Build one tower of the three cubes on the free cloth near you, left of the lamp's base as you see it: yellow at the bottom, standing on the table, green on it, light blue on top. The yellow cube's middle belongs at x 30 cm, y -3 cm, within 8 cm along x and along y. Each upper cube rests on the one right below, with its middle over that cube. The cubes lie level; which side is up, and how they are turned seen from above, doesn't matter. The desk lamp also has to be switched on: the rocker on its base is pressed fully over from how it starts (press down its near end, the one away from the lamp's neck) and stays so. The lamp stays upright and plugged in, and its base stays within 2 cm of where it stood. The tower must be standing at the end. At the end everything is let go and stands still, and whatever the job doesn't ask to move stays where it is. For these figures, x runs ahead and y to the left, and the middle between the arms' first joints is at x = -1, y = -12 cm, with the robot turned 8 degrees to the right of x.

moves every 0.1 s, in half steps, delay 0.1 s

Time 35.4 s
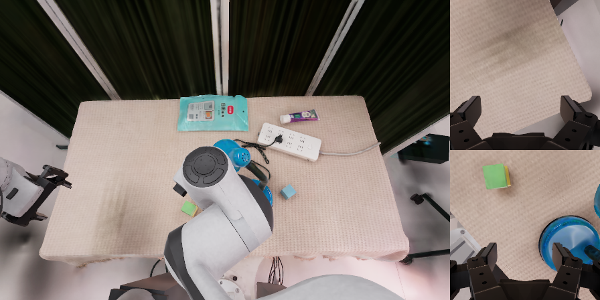C566 R488669282502600501559498581060e543543199 L381660284500600500453500412083e424546185

R577476480497508504500
R581478482499508504500
R584482485499510504500
R596484489499510504500
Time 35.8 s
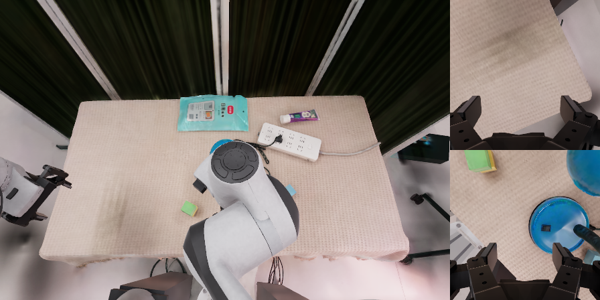C566 R499666282502600501564498577060e546542192 L381660284500600500453500412083e424546185

R576490488497508504500
R578498496499508504500
R581504503499508504500
R592512509500510502500
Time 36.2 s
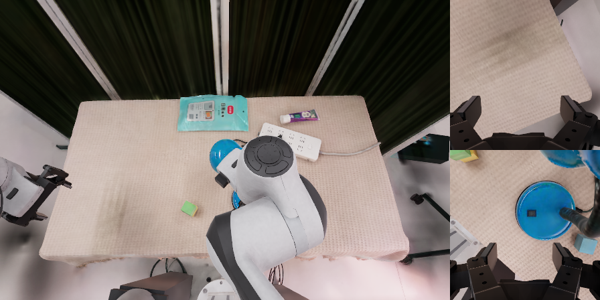C566 R510664284501600501569499573060e549543188 L381660284500600500453500412083e424546185

R574510506500506502500
R573520514500506500500
R571530521502506500500
R578540529502508500500
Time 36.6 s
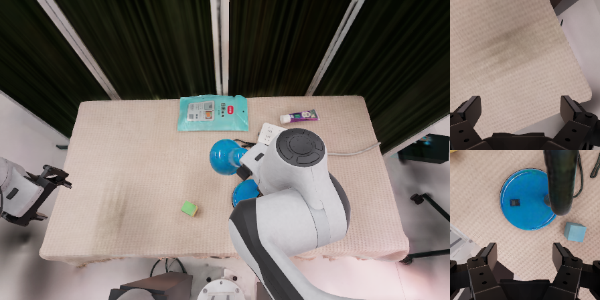C566 R521665286500600499573500568060e549543189 L381660284500600500453500412083e424546185

R563540524
R562550528500504500500
R559558533500504498500
R566566539500506498500
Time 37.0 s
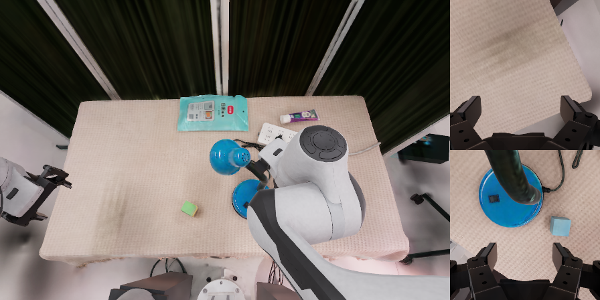C566 R530669290500600501577500564060e549542193 L381660284500600500453500412083e424546185

R551556532
R549558532498504500500
R541554532
R538552534498502500500
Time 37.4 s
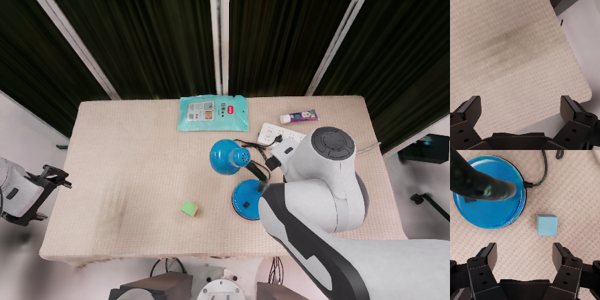C566 R537677294500600501580499560060e549542202 L381660284500600500453500412083e424546185

R537550531
R533544529498500500500
R524532523
R519530518
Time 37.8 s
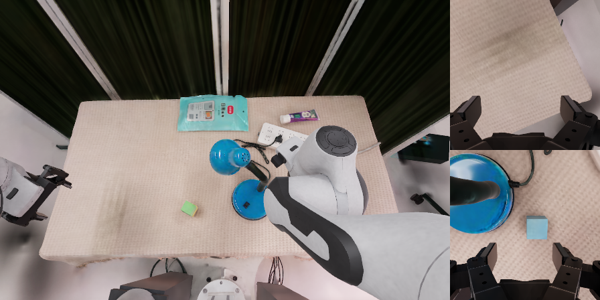C566 R541683297500600500582500557060e549543210 L381660284500600500453500412083e424546185

R515526515
R514528513500498500500
R514528511
R516530511
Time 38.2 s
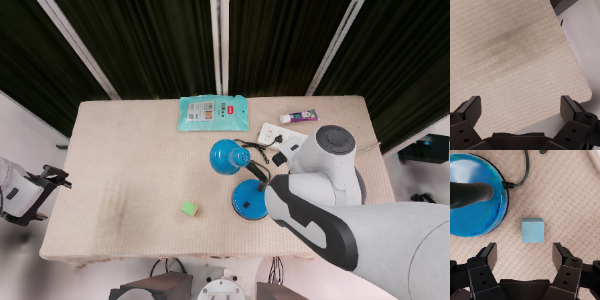C566 R542685299500600500582500557060e548544214 L381660284500600500453500412083e424546185

R514530511
R514526511
R513520508
R511514508
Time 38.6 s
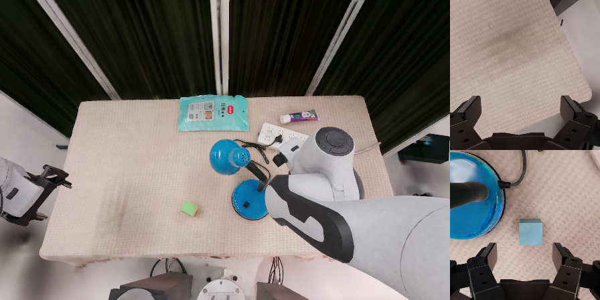C566 R543688299500600500583500556060e548544217 L381660284500600500453500412083e424546185

R511510508
R509508508
R509508506
R507510505
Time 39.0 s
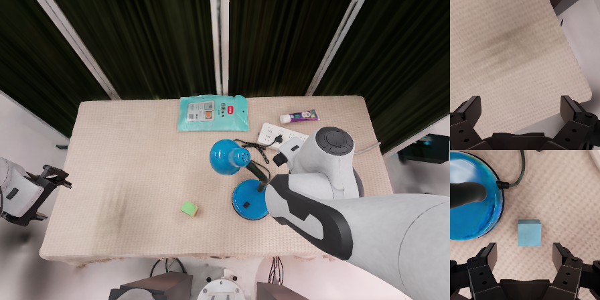C566 R544688300500600500582500557060e548545218 L381660284500600500453500412083e424546185

R506508503
R502506502
hold
R496498499
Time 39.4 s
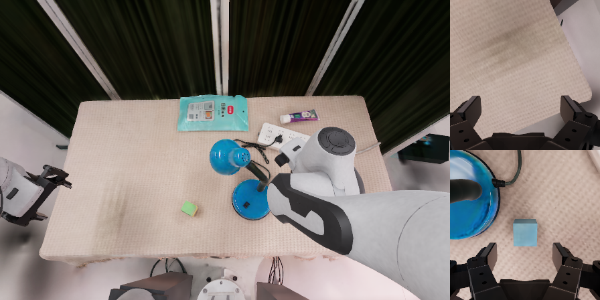C566 R545690300500600500582500558060e549545219 L381660284500600500453500412083e424546185

R496498499
R496496499
hold
hold
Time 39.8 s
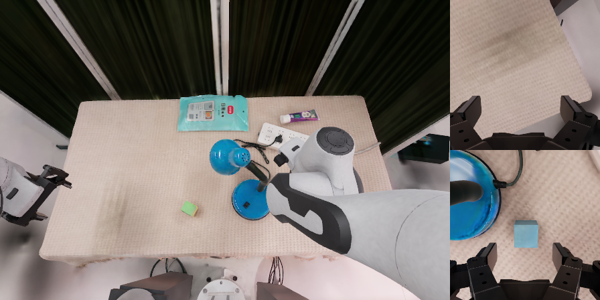C566 R545690301500600500581500558060e548545220 L381660284500600500453500412083e424546185

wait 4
R500508498
R500518498
R501532496
R501546496
R501556494
R501560494
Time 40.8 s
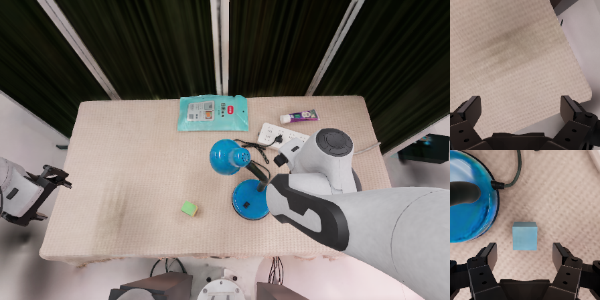C566 R545692301500600500582500558060e548546222 L381660284500600500453500412083e424546185

R501558494
R499552494
R499544496
R498538498
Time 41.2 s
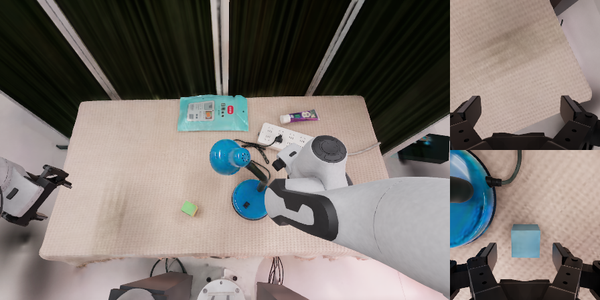C566 R545699300500600500582500558060e548548228 L381660284500600500453500412083e424546185

R500532500
R500528502
R500524502
R500522502
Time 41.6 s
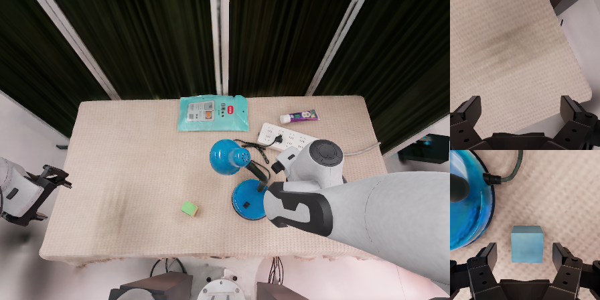C566 R545703300500600500581500558060e548550232 L381660284500600500453500412083e424546185

R499518504
R499516504
R499514504
R499514504
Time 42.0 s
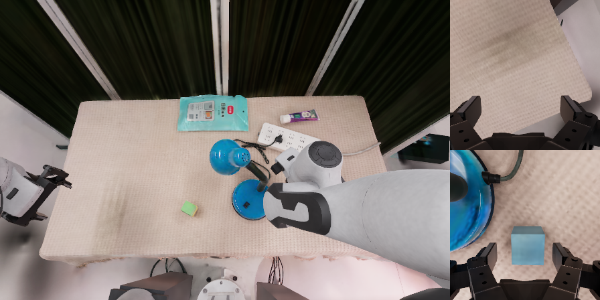C566 R545704300500600500581500558060e548550233 L381660284500600500453500412083e424546185

R501514504
R501512504
R501512504500500500460
R499512504500500500460
R499512504500500500460
